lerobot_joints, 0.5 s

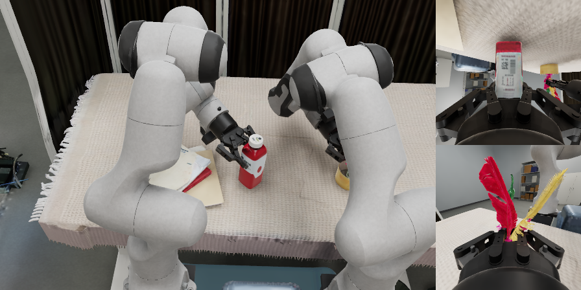R joints 27 48 -18 -98 -16 75 114, 395 -287 89, -80 -54 -25, -56 83 -3, 7. L joints -12 32 7 -119 -50 89 -67, 368 28 103, -65 -68 -34, 73 -68 -3, 51. Camera -516 67 1098, 68 5 -73, 7 -100 0
{"right_j1.pos": 26.9, "right_j2.pos": 48.3, "right_j3.pos": -18.0, "right_j4.pos": -98.2, "right_j5.pos": -15.6, "right_j6.pos": 74.9, "right_j7.pos": 114.3, "right_grip.pos": 9, "left_j1.pos": -12.3, "left_j2.pos": 32.0, "left_j3.pos": 7.0, "left_j4.pos": -119.4, "left_j5.pos": -50.0, "left_j6.pos": 89.0, "left_j7.pos": -66.8, "left_grip.pos": 60}

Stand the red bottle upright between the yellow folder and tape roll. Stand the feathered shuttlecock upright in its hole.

{"right_j1.pos": 25.7, "right_j2.pos": 51.3, "right_j3.pos": -17.2, "right_j4.pos": -95.2, "right_j5.pos": -13.4, "right_j6.pos": 74.6, "right_j7.pos": 113.5, "right_grip.pos": 0, "left_j1.pos": -11.6, "left_j2.pos": 33.5, "left_j3.pos": 6.2, "left_j4.pos": -118.9, "left_j5.pos": -51.5, "left_j6.pos": 88.4, "left_j7.pos": -65.2, "left_grip.pos": 13}
